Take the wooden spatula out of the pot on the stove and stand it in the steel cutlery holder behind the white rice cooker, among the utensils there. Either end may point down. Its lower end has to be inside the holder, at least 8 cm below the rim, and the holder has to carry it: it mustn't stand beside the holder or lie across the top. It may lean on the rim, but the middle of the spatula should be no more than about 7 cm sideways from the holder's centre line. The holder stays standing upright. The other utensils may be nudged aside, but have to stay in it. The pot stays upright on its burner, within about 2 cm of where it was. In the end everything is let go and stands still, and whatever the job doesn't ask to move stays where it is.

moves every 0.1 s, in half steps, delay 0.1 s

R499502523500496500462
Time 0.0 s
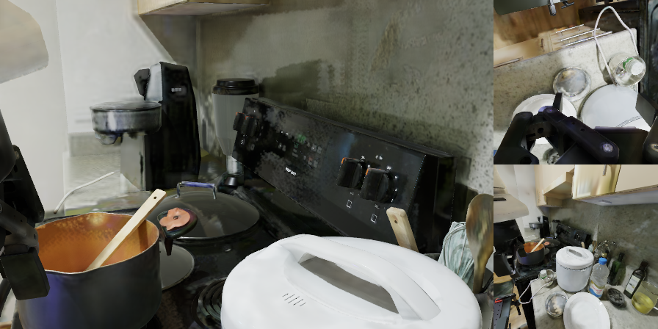C515 R467549315509598520489481598088e340478302

R498502546500492502462
R499504574500486502463
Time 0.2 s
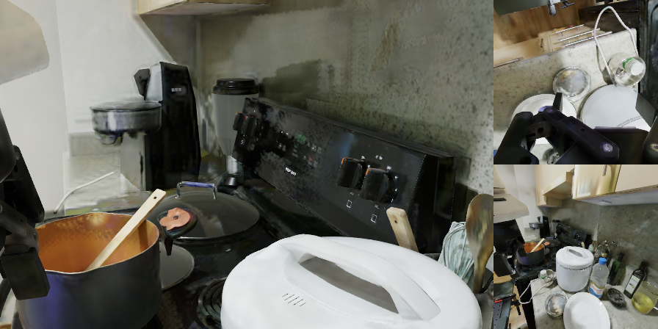C515 R467549316509598520488481598080e340478302

R500504595500484502478
R500506605499484502495
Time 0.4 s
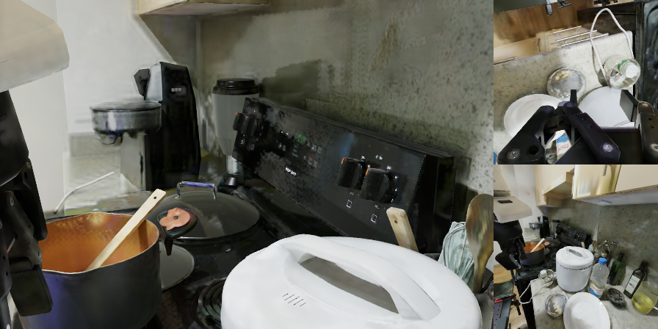C515 R467549319508598520486481597056e341478301

R504504577499490502500
R506506577500492502500
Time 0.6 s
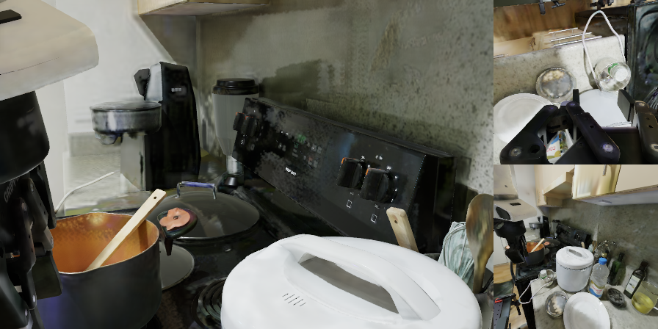C515 R466549326506598520480481596050e342477300

R507506581501490504500
R506504595501488504500
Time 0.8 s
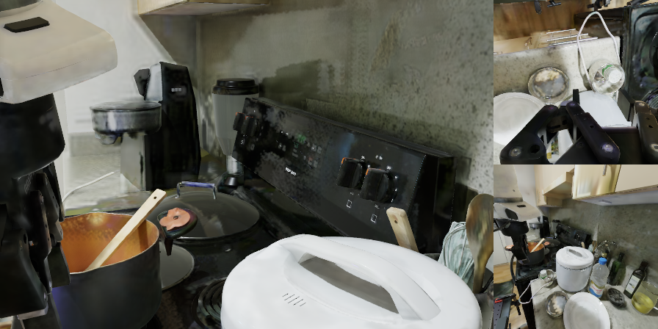C515 R466550333505598520476482595050e344476300

R507500574500492502500
R508498578500492502500
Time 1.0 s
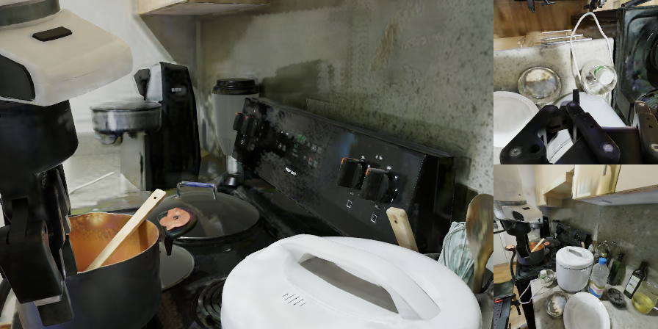C515 R465551339503598520472481594050e345475300

R509496584501490504500
R508496597501488504500
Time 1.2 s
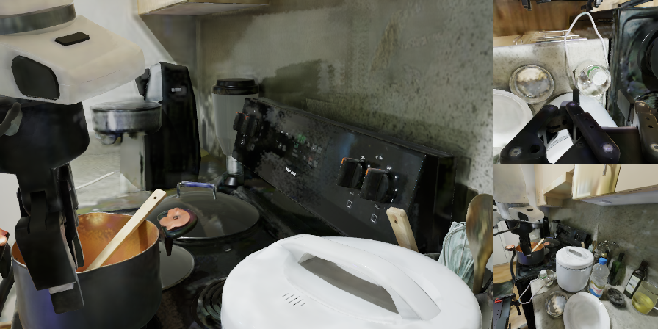C515 R465551344502598520470482593050e347474300

R510496578500492502500
R511498582501490504500
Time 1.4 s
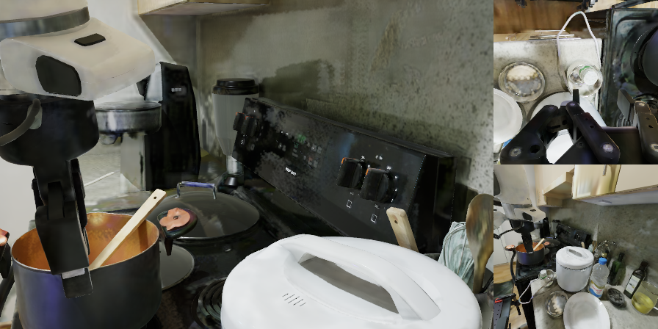C515 R465551350501598520466481592050e350473300

R510498586501490504500
R509498599501486504500
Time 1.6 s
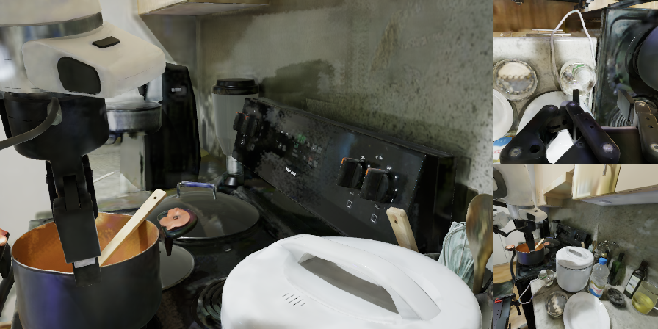C515 R465552355500598520463481591050e353472300

R510496578500490502500
R511498582501490504500
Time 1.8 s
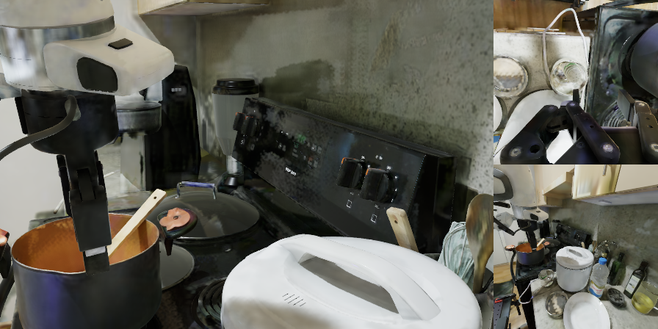C515 R465552361498598520459481589050e356471301

R510498588501490504500
R509498601501488504500
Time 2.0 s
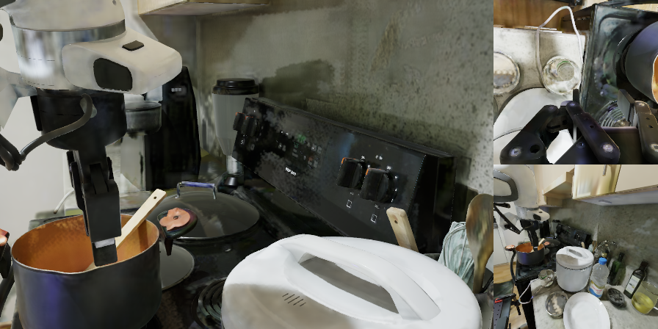C515 R465553366497598520457481588050e359469302

R508498580501490504500
R507498585501490504500
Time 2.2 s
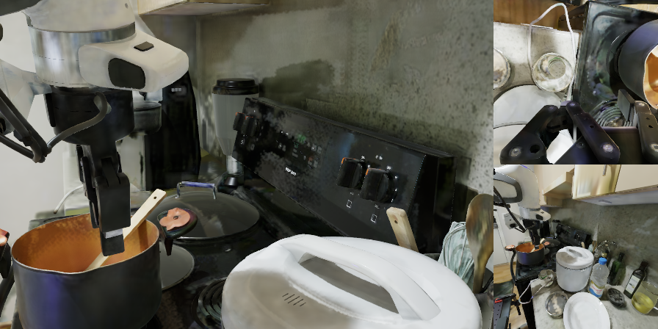C515 R465553372496598519453481586050e362468303

R509498590501490504500
R508498603501488504500
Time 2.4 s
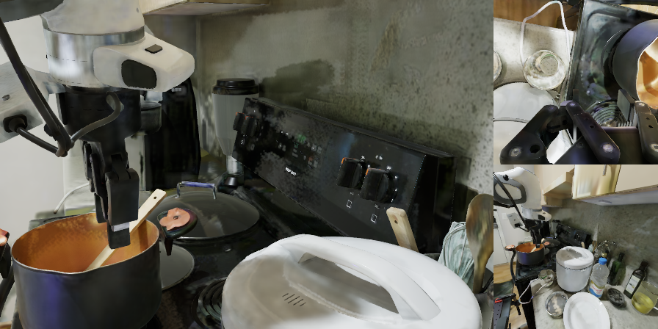C515 R465553377494598519451481585050e365467305

R507496583501490504500
R508498586501490504500
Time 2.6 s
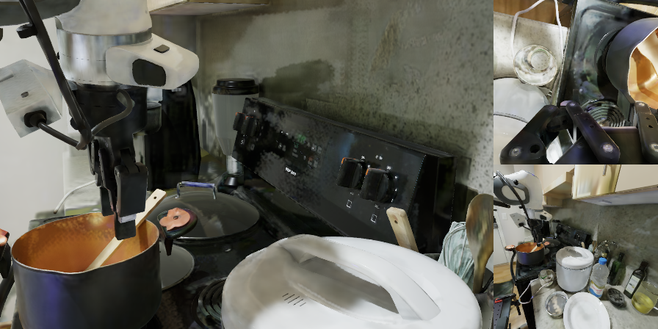C515 R464553383493598519447481583050e369466307

R509500590501490504500
R508498603503486503500
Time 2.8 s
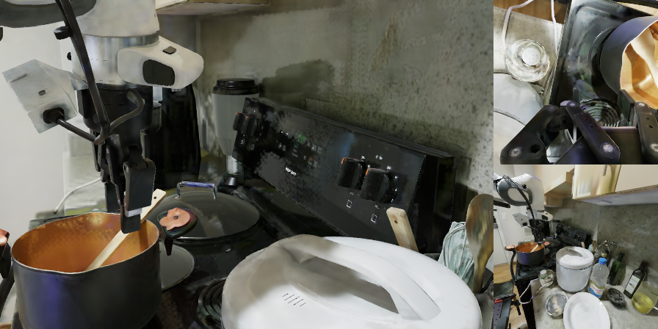C515 R465554388492598518445481581050e372465309

R507498583503490503500
R508500586503490503500
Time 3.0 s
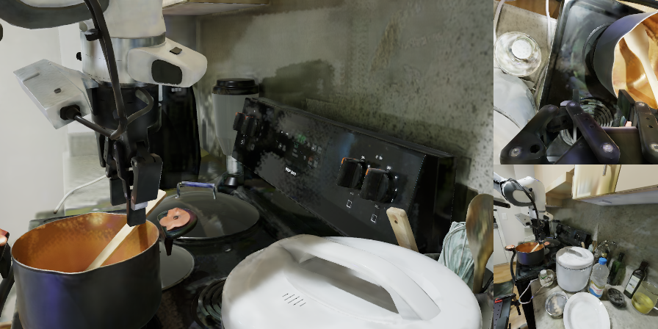C515 R464554394491598518442480579050e376465312

R507500591501488504500
R506498603501486504500
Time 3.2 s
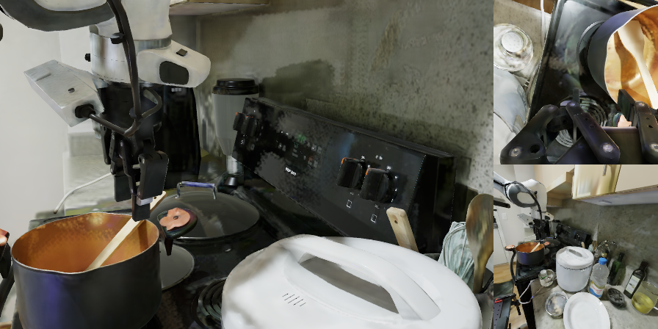C515 R465554399490598517440480577050e379464314

R506498585503488503500
R506498587503488505500
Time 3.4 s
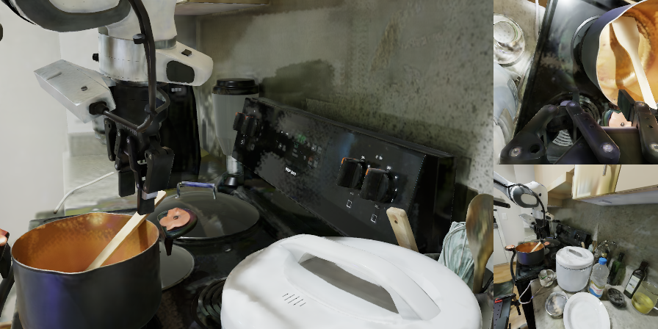C515 R465555404489598517437480575050e382464317

R507500591501486506500
R505498601501484506500
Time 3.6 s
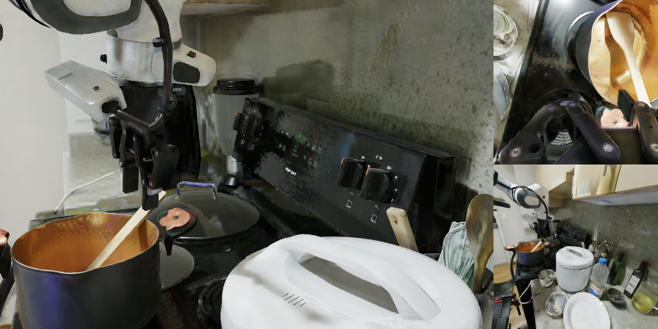C515 R465555411488598516435480573050e386464320

R503496582501486506500
R501498584501486506500
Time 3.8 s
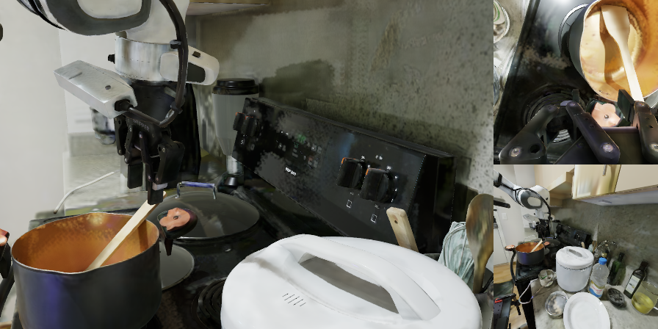C515 R465555417487598516432479570050e389465324

R502498586499484506500
R500496597499482506500
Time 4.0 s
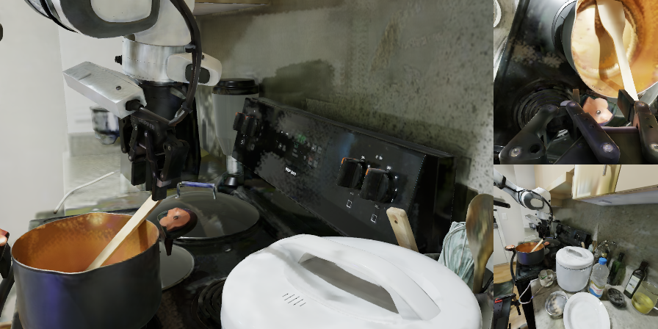C515 R465556423486598516430478568050e393466327

R499496576499484506500
R502498580499484504500
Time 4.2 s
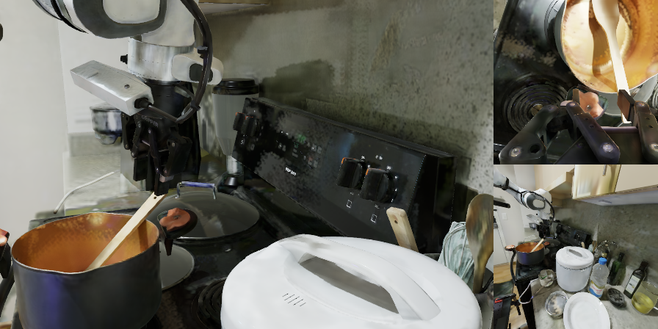C515 R464556429484597516428477566050e396467330

R505500581499482504500
R506498585499480504500
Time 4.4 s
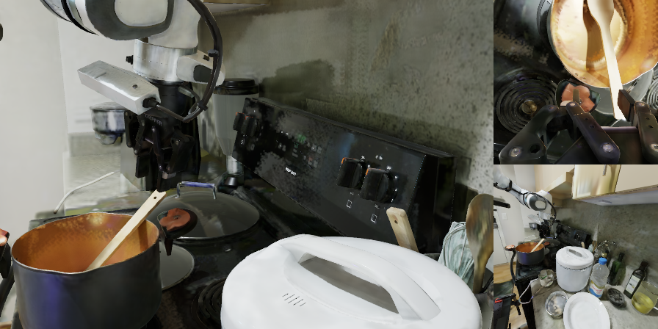C515 R464557435482597516427476564050e399468334

R506498570497484503500
R509498564496484501500
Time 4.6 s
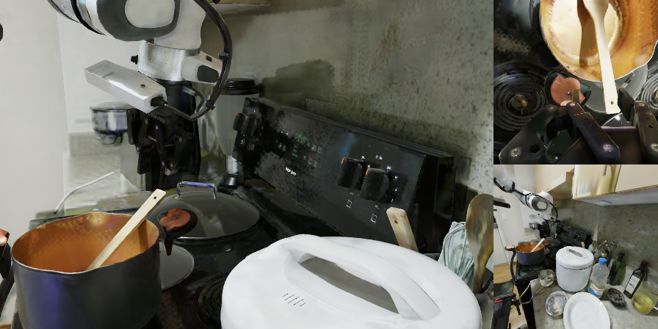C515 R464557440481597516424475561050e403470337

R509498555496486501500
R508496550496488501500
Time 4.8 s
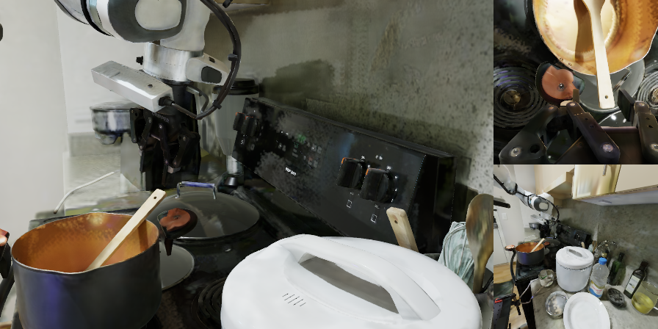C515 R464557445480597515423475559050e405471340

R506494544498488500500
R506494536498490500500
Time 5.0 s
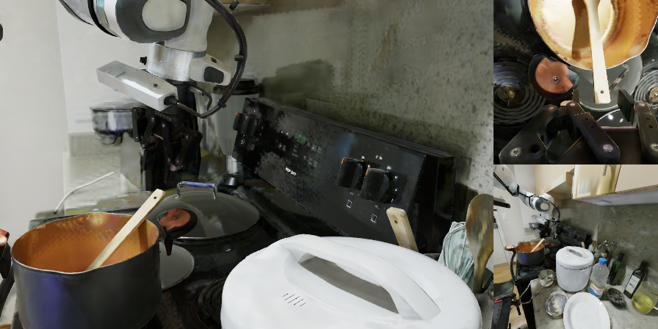C515 R464557449479597514422475557050e407473343

R507494529498490499500
R506494525498492499500
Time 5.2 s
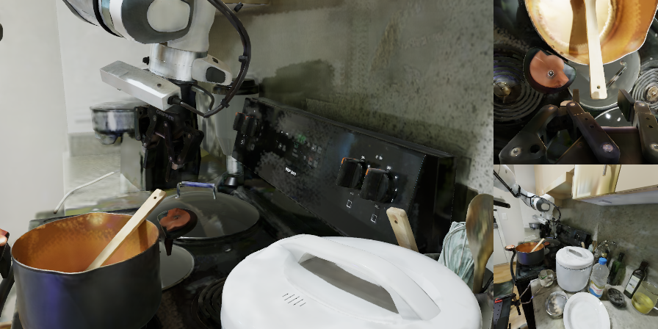C515 R464558451478597514421474556050e409474345

R505494523498492499500
R505494521496492499500
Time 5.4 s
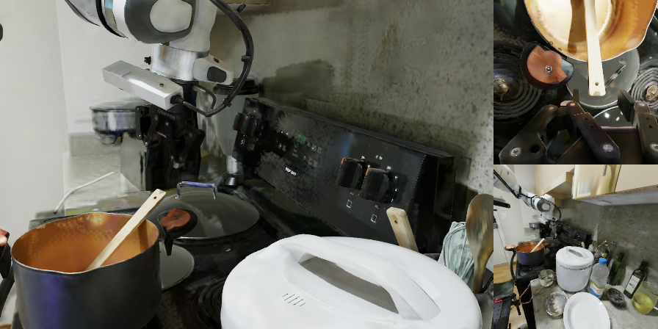C515 R464558453478597514421474555050e410475346

R505496521496492499500
R504496518496492499500
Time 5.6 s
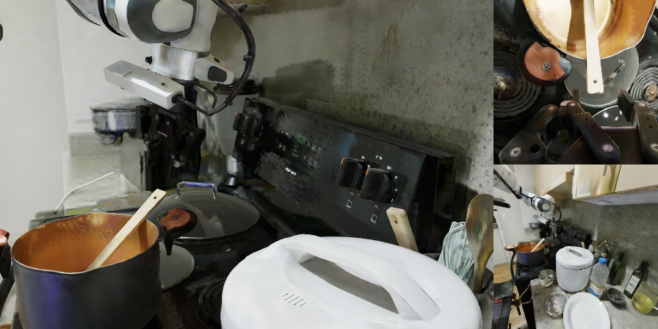C515 R464558454478597514420474554050e410476347

R505496513498494500500
R504496507
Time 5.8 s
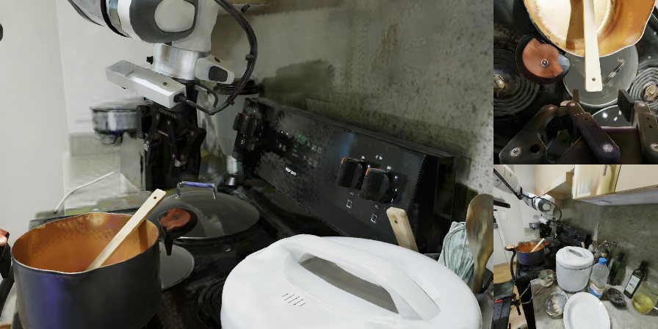C515 R464558455478597513419474553050e411476348

R505494503
R502492501
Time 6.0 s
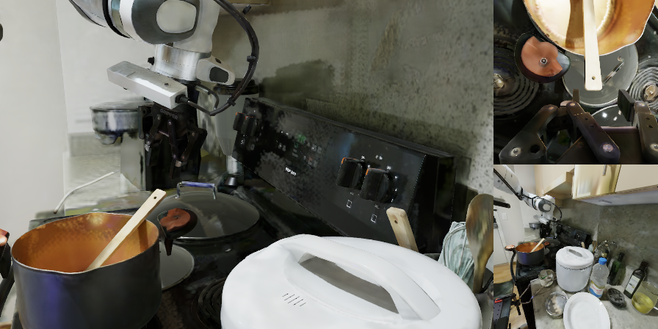C515 R464558456478597513419474553050e412477349

R502492501
R502494501
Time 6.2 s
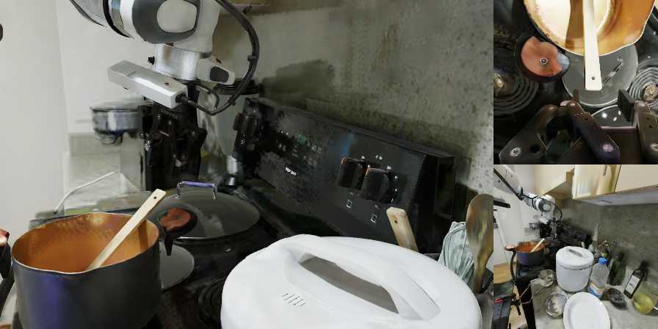C515 R464558456477597513419474553050e412477349

R502498501
hold
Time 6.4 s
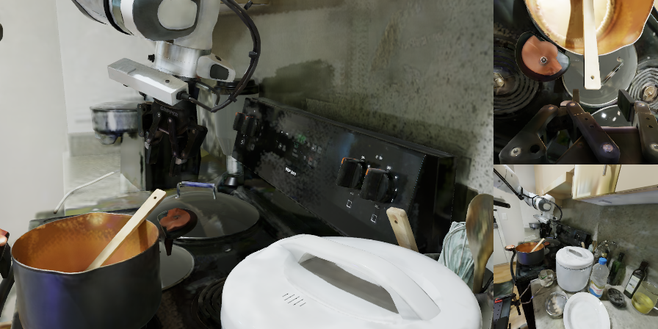C515 R464557456478597512419474552050e412477349

hold
hold
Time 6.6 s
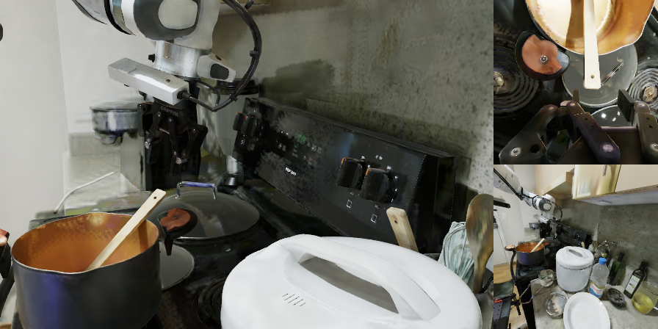C515 R464557456478597512418475552050e412477349

hold
hold
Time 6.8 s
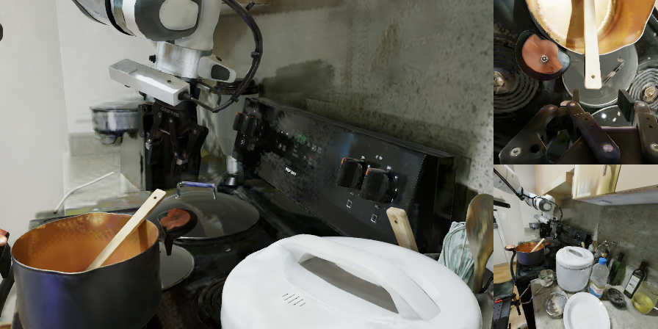C515 R465557456477597512418475552050e412477349

hold
hold
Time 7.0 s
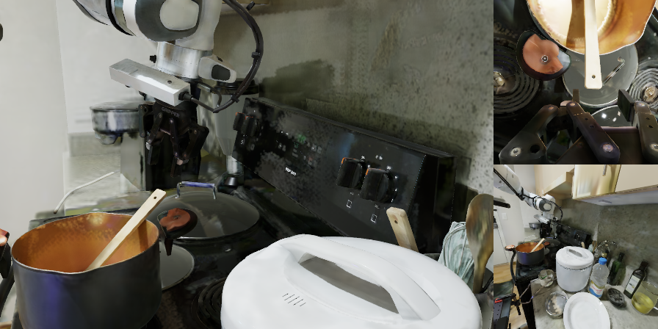C515 R465557456477597512418474552050e412477349

hold
R493514496
R486532491
R479556489500498498500
R475572489
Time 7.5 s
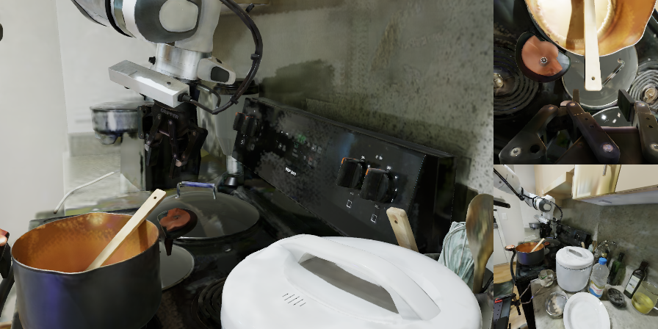C515 R464558456477597511418474552050e412477349

R475570491
R480562494
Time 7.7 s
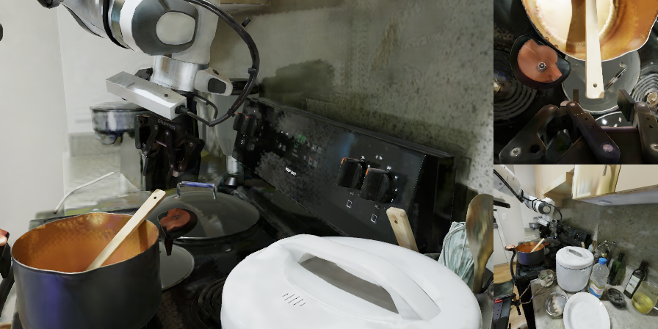C515 R462564455476597511418474551050e412477349

R485550497
R489542498
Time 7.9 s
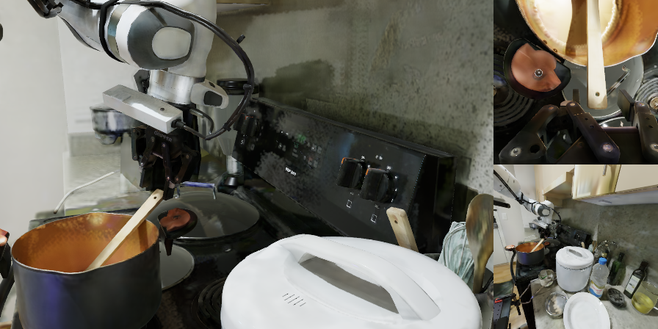C515 R461568455476597510418475551050e412477349

R490536500
R492532502
